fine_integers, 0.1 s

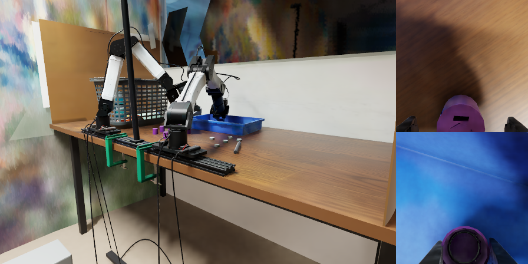R 590 -4 43, 59 25 -77, 39 -92 0, 26. L 321 17 37, 33 -24 -91, -59 -81 0, 52. Camera -519 -792 242, 74 64 -20, 66 -75 0
59021,-411,4282,-27774,-5595,-10015,2638,32136,1699,3741,28088,-9096,5974,5189

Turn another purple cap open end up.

58662,-534,2987,-27926,-5620,-9749,2022,32195,1766,3040,28166,-8973,5940,5212
